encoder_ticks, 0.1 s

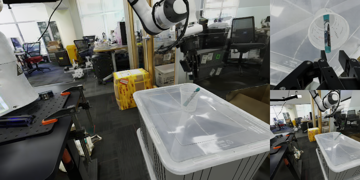R joints 3 48 -3 -93 -20 145 81, 712 -29 175, 11 -23 -97, 91 42 0, 30. Camera 332 -509 380, 19 89 -41, 96 -25 -9
2080,2594,2014,995,1826,3697,2971,30

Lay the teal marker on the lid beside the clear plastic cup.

2083,2601,2011,1003,1823,3694,2975,31
